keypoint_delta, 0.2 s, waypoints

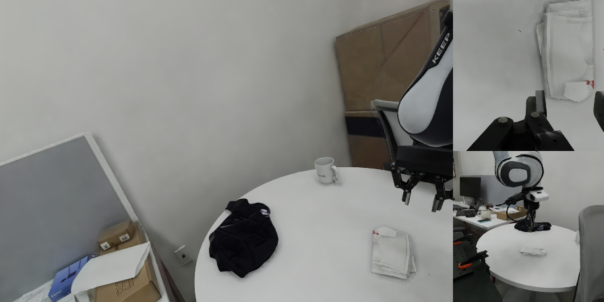R 329 409 446, -14 98 13, -74 -19 65, 40. Camera 596, -11 32 94, 95 32 0

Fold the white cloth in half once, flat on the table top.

R500502503494499504500499497
